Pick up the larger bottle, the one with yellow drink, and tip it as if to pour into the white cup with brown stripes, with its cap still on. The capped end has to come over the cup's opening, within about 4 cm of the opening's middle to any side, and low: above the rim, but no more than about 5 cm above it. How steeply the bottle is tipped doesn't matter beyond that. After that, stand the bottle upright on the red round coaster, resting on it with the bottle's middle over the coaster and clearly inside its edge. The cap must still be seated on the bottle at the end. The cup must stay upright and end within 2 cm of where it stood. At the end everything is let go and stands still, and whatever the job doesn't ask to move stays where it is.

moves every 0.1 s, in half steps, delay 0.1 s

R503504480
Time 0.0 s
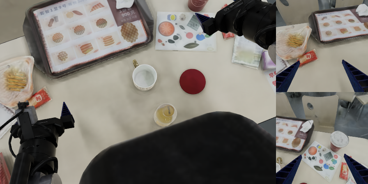C578 R549665346456560566583500556104e613634245 L430694279486558580598499518103e457650161

R504508461504500501500
R510512434505498504500
R512516413505498504500
R511522396504500506500
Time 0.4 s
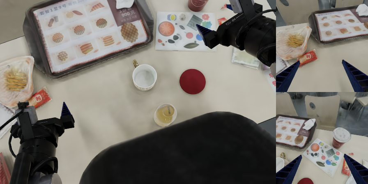C578 R550667336454558567582500557104e614633234 L430694279486558580598499518103e457650161

R510524389506498506500
R511526386507498504500
R510526383507500504500
R502528380504500506500
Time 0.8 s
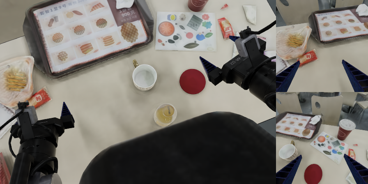C578 R552672311450550571581499558104e614623204 L430694279486558580598499518103e457650161

R499530382504498508500
R495532382504498508500
R496542380503498505500
R483542380504498508500
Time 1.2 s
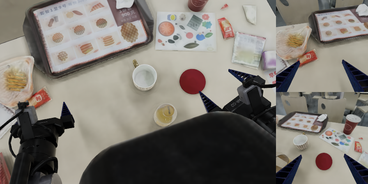C578 R551677288447543573580499559104e616606193 L430694279486558580598499518103e457650161

R477544380506496508500
R460544387508496509500
R445544399508496509500
R429538430509496509500
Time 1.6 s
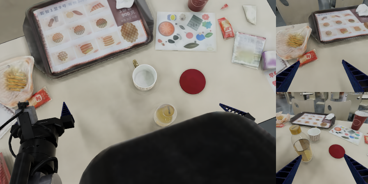C578 R545684268443535574579500561104e619602196 L430694279486558580598499518103e457650161

R421536452509496509500
R433524480508498507500
R447518495507498504500
R472508501
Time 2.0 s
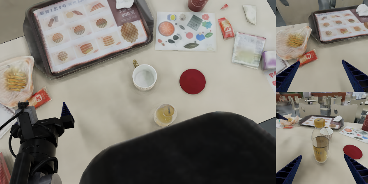C578 R529690260439526575578500563104e612614192 L430694279486558580598499518103e457650161

R492502499
hold
hold
R492506510
R487512519
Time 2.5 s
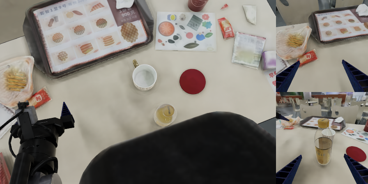C578 R528691260439526575578500563104e610618191 L430694279486558580598499518103e457650161

R477520537
R470526547
R465524554
R466524552
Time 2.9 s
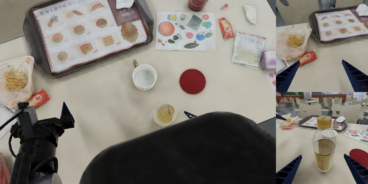C578 R521696269439526575577500563104e605625193 L430694279486558580598499518103e457650161

R473516542
R481510532
R492506518
R499502508
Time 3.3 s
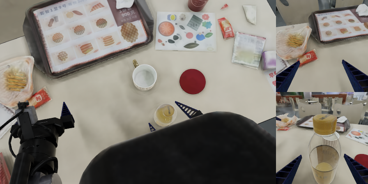C578 R517698275439525575577500563104e601631194 L430694279486558580598499518103e457650161

hold
hold
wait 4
R500500500500500500460
R500500500500500500460
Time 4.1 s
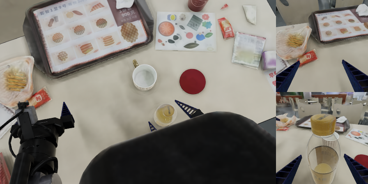C578 R517698275439526575577500563090e601632194 L430694279486558580598499518103e457650161

R500500500500500500460
R500500500500500500475
R500500500500500500487
R500500500500500500491
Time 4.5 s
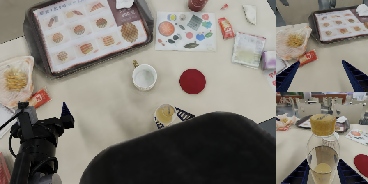C578 R517698275439526575577500563054e601632194 L430694279486558580598499518103e457650161

R500500500500500500492
R500500500500500500492
R500500500500500500492
R500484500
R500470500
R500460500
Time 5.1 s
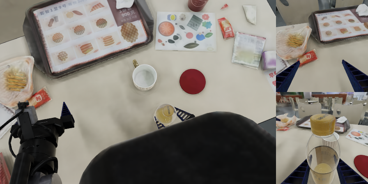C578 R517695275439526575577500563054e601630193 L430694279486558580598499518103e457650161

R500462500
R502476501
R502492501
hold
